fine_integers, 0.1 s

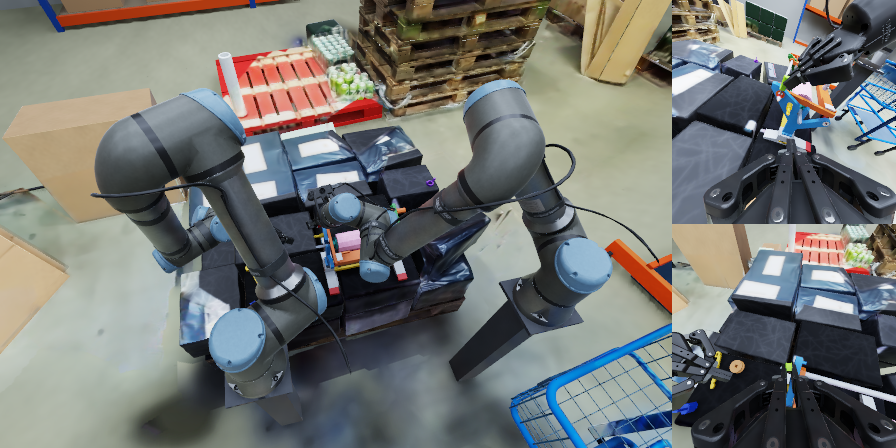R 442 154 238, 56 15 -82, 26 -96 0, 9. L 411 268 196, -4 -81 -58, -93 -18 31, 0. Camera -264 245 1146, 59 -12 -79, -22 -98 -1
44212,15378,23771,-28938,-3900,-9242,943,41138,26782,19646,18477,-13043,6274,0

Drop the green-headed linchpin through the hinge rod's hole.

44224,15388,23454,-28949,-3869,-9245,10,41137,26785,19643,18477,-13043,6270,0
